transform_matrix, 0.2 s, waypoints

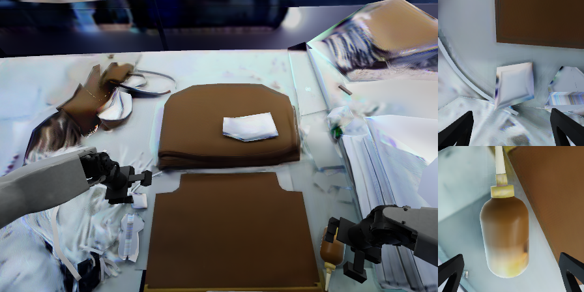R 249 -295 116, -7 5 -100, 45 89 1, 89. L 411 370 103, 2 -10 -99, -99 -11 -1, 70. Base. Head 0 58. Camera 154 61 812, 53 1 -85, 1 -100 -1
right matrix: -0.890 0.450 -0.071 0.249 0.448 0.893 0.046 -0.295 0.084 0.009 -0.996 0.116; gripper: 0.089
left matrix: 0.106 -0.994 0.017 0.411 -0.989 -0.107 -0.104 0.370 0.105 -0.005 -0.994 0.103; gripper: 0.070
base: 0.000 0.000 0.000
head: 0.000 1.007

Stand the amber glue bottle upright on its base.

right matrix: -0.894 0.440 -0.090 0.240 0.438 0.898 0.040 -0.296 0.098 -0.004 -0.995 0.105; gripper: 0.090
left matrix: 0.105 -0.994 0.018 0.411 -0.989 -0.107 -0.104 0.370 0.105 -0.007 -0.994 0.103; gripper: 0.072
